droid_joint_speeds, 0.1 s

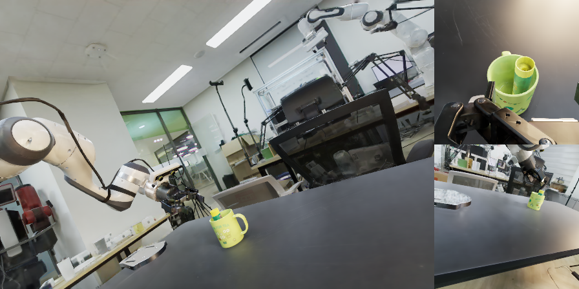R joints 21 54 4 -69 -52 92 -51, 689 82 158, 2 -82 -57, -100 -3 0, 89. Camera 177 -497 281, 80 59 5, 55 -71 -44

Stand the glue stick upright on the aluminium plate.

[-0.08, 0.01, -0.07, -0.11, -0.01, 0.18, 0.02, 0.29]
